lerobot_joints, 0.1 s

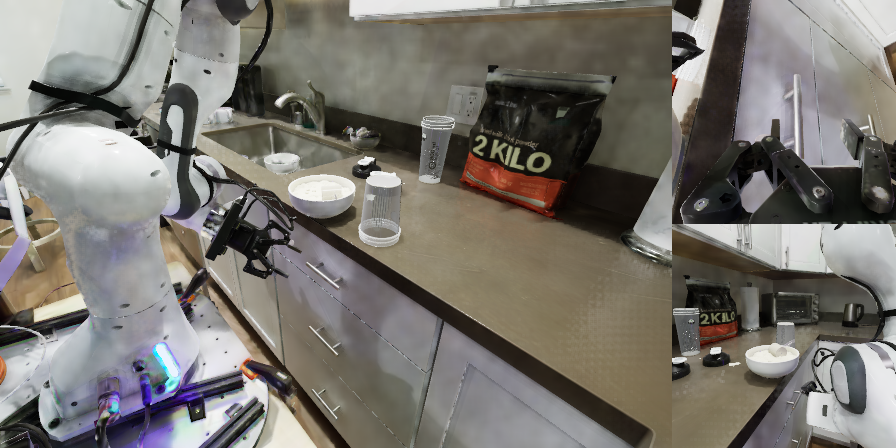R joints 14 30 31 -153 -86 101 61, 322 66 -86, 55 -72 -43, -63 -1 -78, 62. Camera -10 -486 380, 56 66 -49, 76 -64 1
{"j1.pos": 14.5, "j2.pos": 29.8, "j3.pos": 31.5, "j4.pos": -152.8, "j5.pos": -85.5, "j6.pos": 100.6, "j7.pos": 61.4, "grip.pos": 70}

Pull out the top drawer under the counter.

{"j1.pos": 15.2, "j2.pos": 31.7, "j3.pos": 31.7, "j4.pos": -150.5, "j5.pos": -85.1, "j6.pos": 101.3, "j7.pos": 60.8, "grip.pos": 69}
